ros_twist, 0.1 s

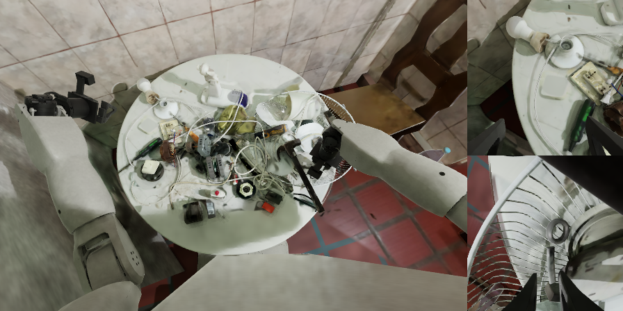R 426 -284 76, -21 -10 -97, 60 77 -21, 20. L 590 484 248, 56 -24 -79, -40 -92 0, 72. Base. Head 0 69. Camera 160 58 914, 35 -1 -94, -1 -100 0

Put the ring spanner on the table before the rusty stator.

right_twist: {linear: {x: 0.008, y: -0.013, z: -0.051}, angular: {x: -0.01, y: -0.03, z: 0.00}}
right_gripper: {position: 0.022}
left_twist: {linear: {x: 0.000, y: 0.000, z: 0.000}, angular: {x: 0.00, y: 0.00, z: 0.00}}
left_gripper: {position: 0.072}
cmd_vel: {linear: {x: 0.000, y: 0.000}, angular: {z: 0.00}}
head: {pan: 0.00, tilt: 0.00}
